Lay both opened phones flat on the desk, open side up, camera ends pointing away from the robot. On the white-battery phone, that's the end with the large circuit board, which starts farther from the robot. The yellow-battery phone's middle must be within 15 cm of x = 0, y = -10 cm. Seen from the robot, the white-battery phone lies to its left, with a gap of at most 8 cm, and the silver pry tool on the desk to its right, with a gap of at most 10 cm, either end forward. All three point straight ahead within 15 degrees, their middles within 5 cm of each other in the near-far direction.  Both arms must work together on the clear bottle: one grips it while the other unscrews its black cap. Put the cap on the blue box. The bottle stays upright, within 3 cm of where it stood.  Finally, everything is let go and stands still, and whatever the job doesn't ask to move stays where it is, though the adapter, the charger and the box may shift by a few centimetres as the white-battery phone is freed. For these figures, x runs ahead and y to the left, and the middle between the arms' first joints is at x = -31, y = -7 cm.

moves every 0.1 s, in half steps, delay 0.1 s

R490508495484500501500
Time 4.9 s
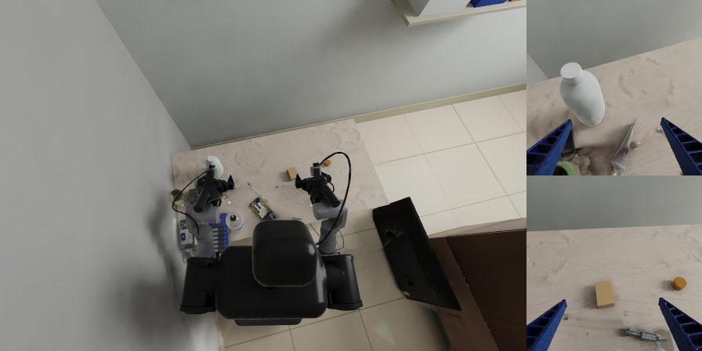C571 R559763347484557580598500520104e573759245 L450764344509557582599499489103e443761236

R479516489466502502500
R474510493464502500500e523472595
R472512493464502500500e529466589
R469518486464504500495
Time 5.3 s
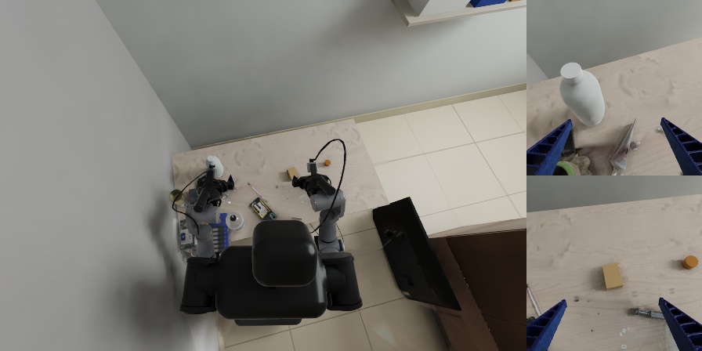C571 R554768344484577562598506517104e579753259 L450764344509557582599499489103e443761236

R465518480464508500495
R468524470466512496495e596408581
R462526464468516494500
R456528460472520495500
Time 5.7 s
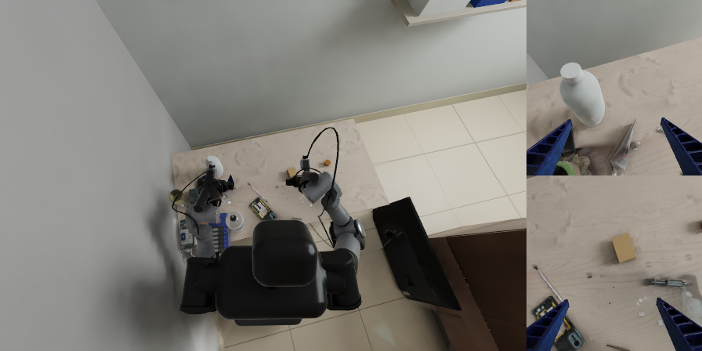C571 R545773337489590542599511504098e592740274 L450764344509557582599499489103e443761236

R456526458476522495500
R473518471486514495500e502460536
R473516471488514495500e492468532
R462522460482522497500
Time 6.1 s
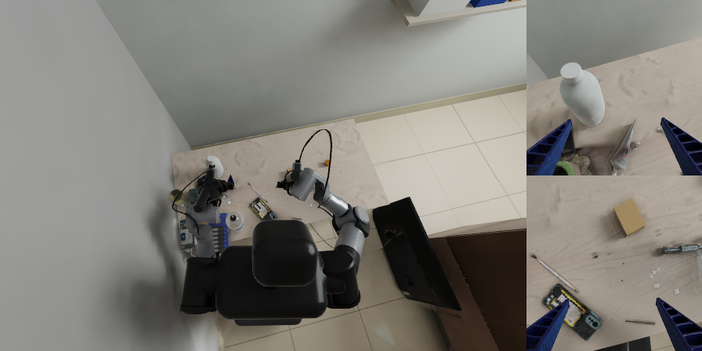C571 R538777330496595530599508487098e591731283 L450764344509557582599499489103e443761236

R468518468486516497500
R468518468488518497494e477480525
R460522458486524495494e469478528
R466516468490516497500
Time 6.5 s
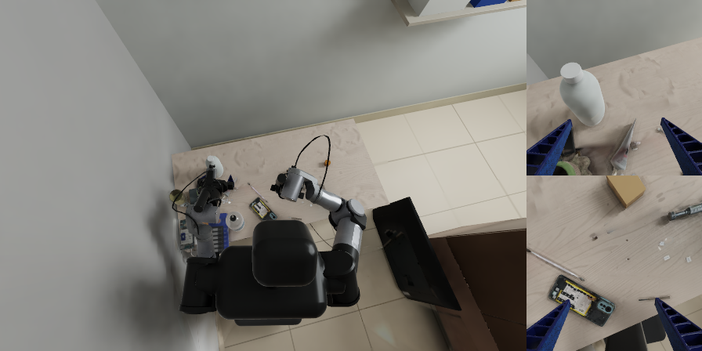C571 R530782321502598519595504470092e586728288 L450764344509557582599499489103e443761236

R466518466488516497500
R462526458484524497500e459496514
R464522464488518497500e467492516
R466524470490518497500
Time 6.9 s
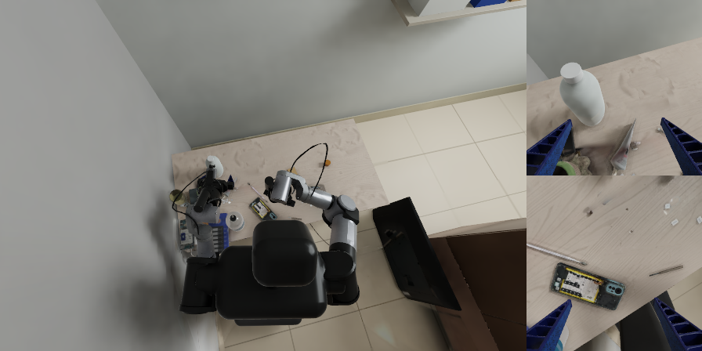C571 R523786313506599509590498457092e578728291 L450764344509557582599499489103e443761236

R456530462486522499500
R458530462486520499500
R463540472490516499500e474494507
R461550478492514500500e478490509
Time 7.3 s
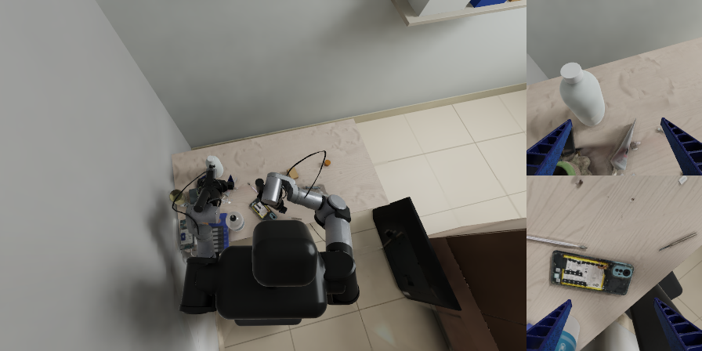C571 R513793306506600498583494444092e571730291 L450764344509557582599499489103e443761236

R463552484494512500500
R475534487496506502500
R484534503500500504500
R485542513504498506500e502492506
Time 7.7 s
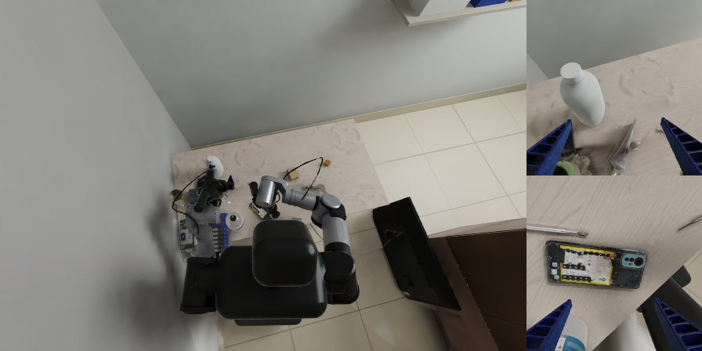C571 R507801305504600497580495440092e567730291 L450764344509557582599499489103e443761236

R486542509504496506500e502490506
R495532514506496504500
R495526510
R494522504502498502500
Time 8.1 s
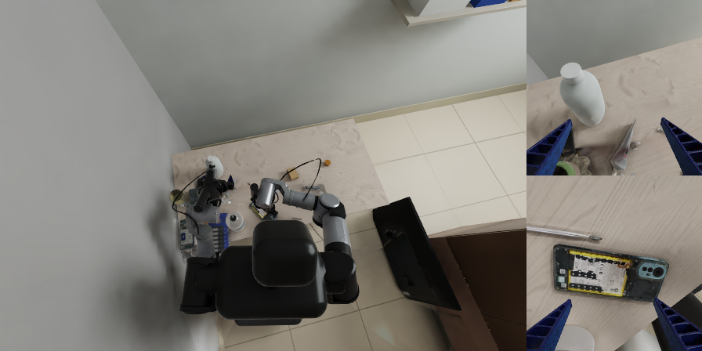C571 R505809307501600500581499442092e567730291 L450764344509557582599499489103e443761236

R494516502
R498508500500546502500
R498502500500594500500
R500500496498606500500
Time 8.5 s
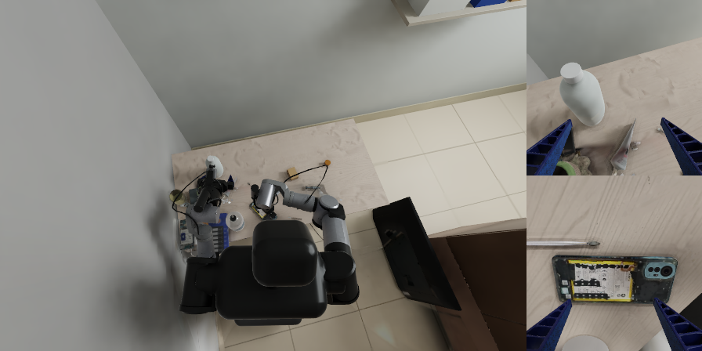C571 R504811308501600501556500417092e568733289 L450764344509557582599499489103e443761236

R498500494498604502500
R498500496500604502500
R498498496500604502500
R496498494498604502500
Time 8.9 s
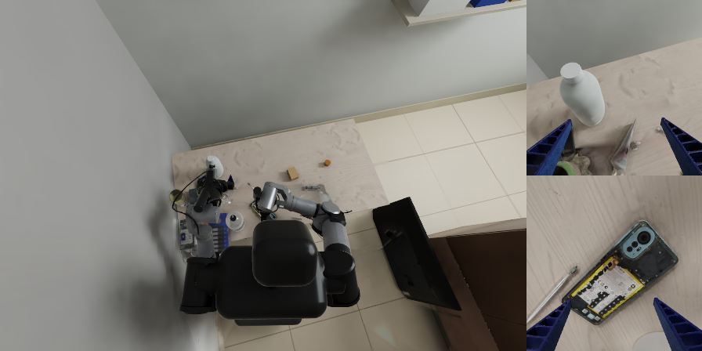C571 R504811308501600501478501402092e568740284 L450764344509557582599499489103e443761236

R498500494498606502500
R496506496500564500500
R498510494498522500500e505492510
R500512498500514500500e511482519
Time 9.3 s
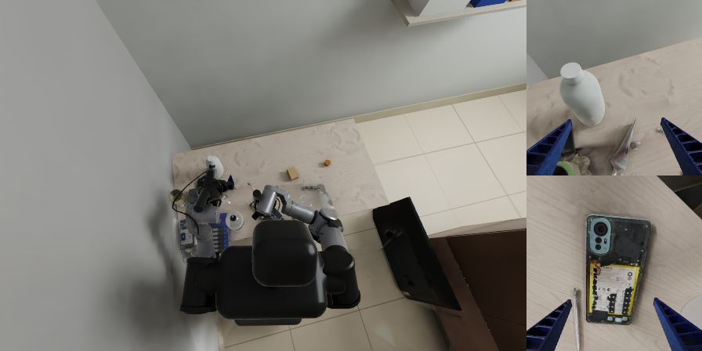C571 R503812306500600499433499426092e567744279 L450764344509557582599499489103e443761236

R504512506502512498500
R500512502500512500500
R500508502500510500500
R500504498e504492508
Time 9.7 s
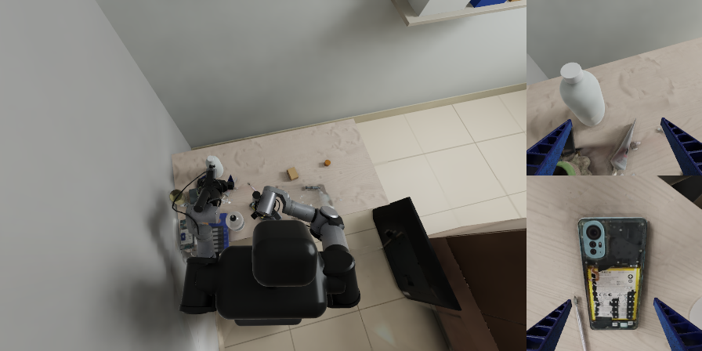C571 R504814307501600500427500431092e568742281 L450764344509557582599499489103e443761236

Re505490510
R500500504
hold
hold
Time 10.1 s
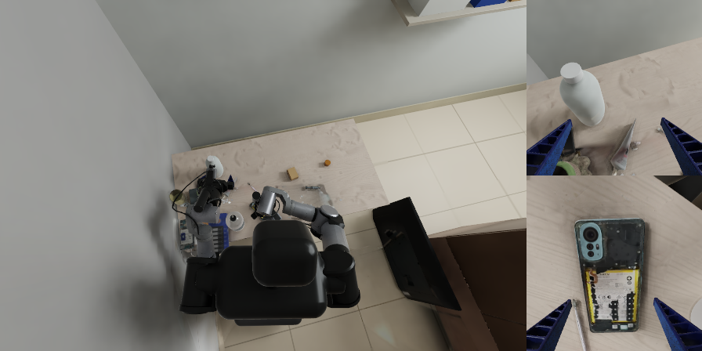C571 R504814307501600500427500432092e568741282 L450764344509557582599499489103e443761236

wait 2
R500504500
R500510500
R502512500500498500500
R502514500e506492508
R502516498e507490510
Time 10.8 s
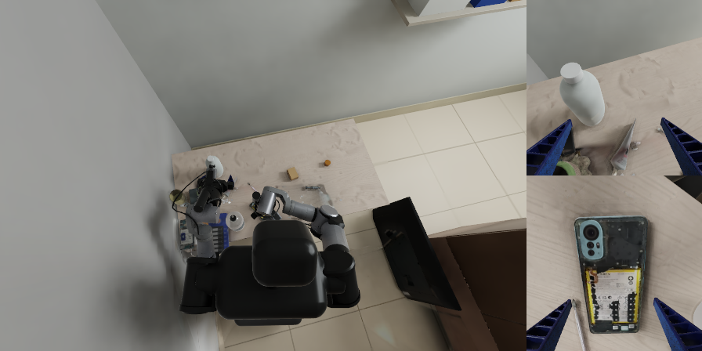C571 R503816307500600500427500431092e568741282 L450764344509557582599499489103e443761236

R504512504
R504508502
R502508502
R502512500
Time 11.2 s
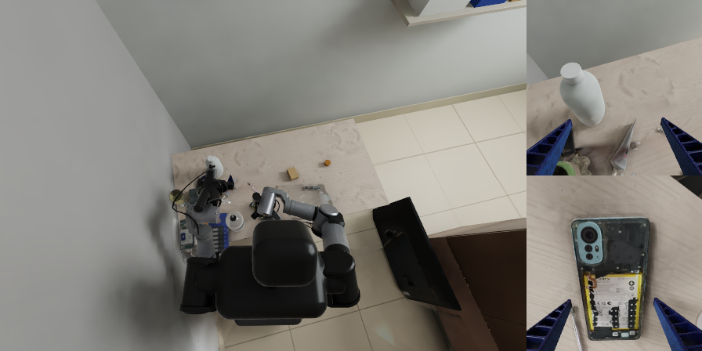C571 R504818308500600500427500431092e568740283 L450764344509557582599499489103e443761236

R502514498
R500512496
R500512498
R502508498500498502470
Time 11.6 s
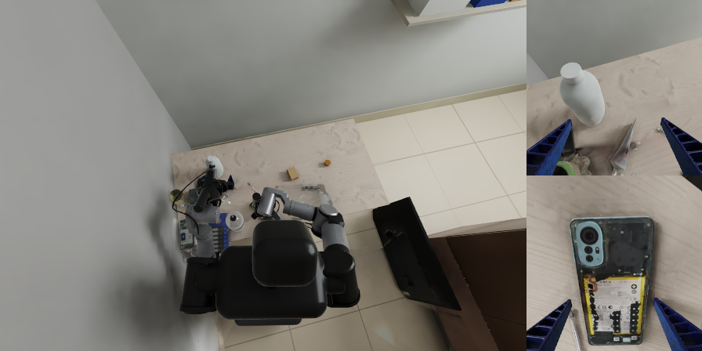C571 R504820308500600500427500431092e568741283 L450764344509557582599499489103e443761236

R502504496500498500470e506494504
R504502498500500500483e504494506
R502502498500500500489
R504502500500500500489
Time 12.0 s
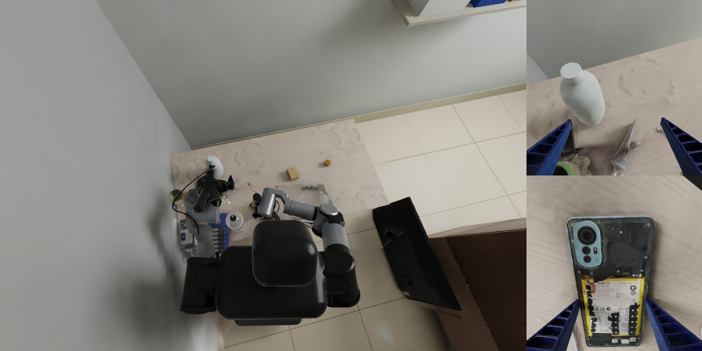C571 R504821308499600500428500431074e569740283 L450764344509557582599499489103e443761236

R502502500500500500489
R502496500
R502492500
R500488498
R498486500
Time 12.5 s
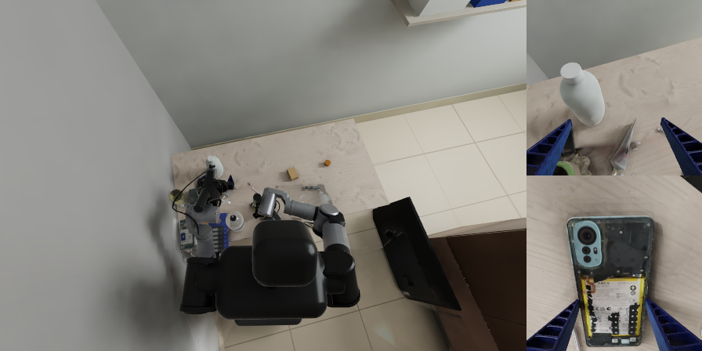C571 R504820307500600500428500431074e569740283 L450764344509557582599499489103e443761236

R498484502
R498484504
R498490504
R498494504
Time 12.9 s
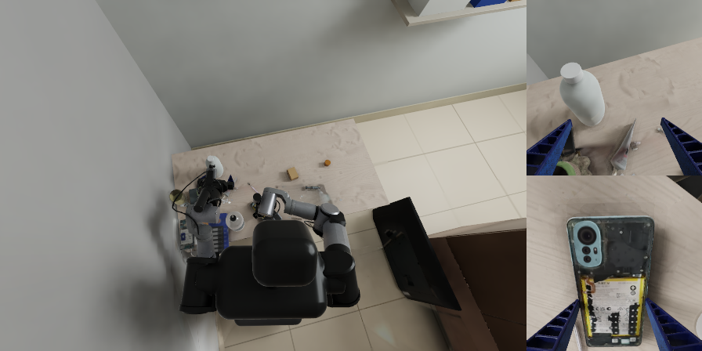C571 R504818307500600500428500431074e570740284 L450764344509557582599499489103e443761236

R498496502
R498496502
R498496502
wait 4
R527496515500492500490
R552492529500486500490
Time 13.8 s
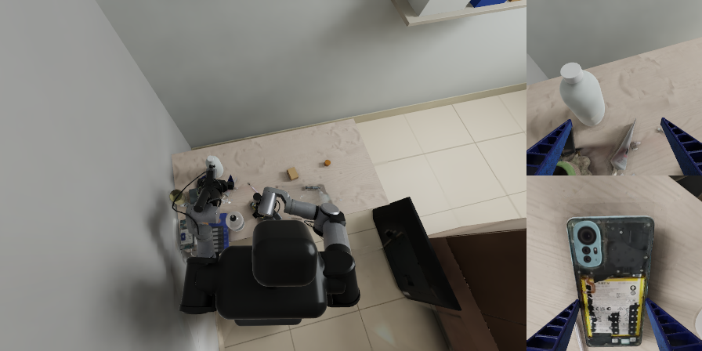C571 R506817308499600500430499429074e571739284 L450764344509557582599499489103e443761236

R543494528502490498490
R537494524500490500490
R550492530500484502490
R546494530502490500490
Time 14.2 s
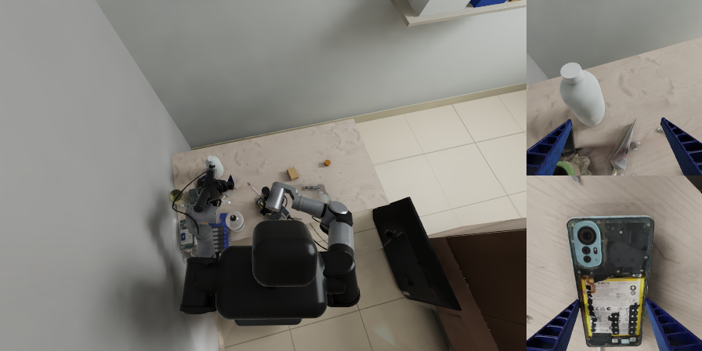C571 R517816315500600500437500422074e579736285 L450764344509557582599499489103e443761236

R539494524500490500490
R548492530500484502490e532492494
R543494528502490500490e526496493
R516502505500452500490
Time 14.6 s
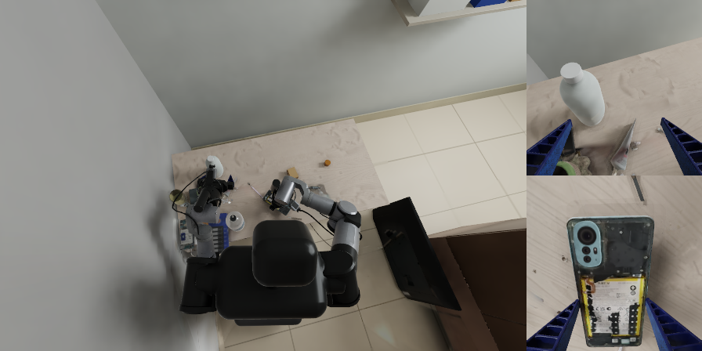C571 R526814320500600501444501417074e585732286 L450764344509557582599499489103e443761236

R502504496498406500490
R504502504500396498490
R504502506502396498490e489488513
R502502504500396500490e486494509
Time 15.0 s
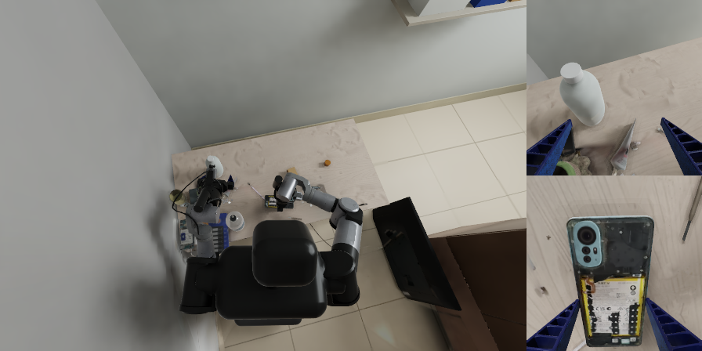C571 R526814320500600500507500400074e585729288 L450764344509557582599499489103e443761236

R498502498498396500490
R500500502500396500490
R500502502500394500490
R500502502502396500490
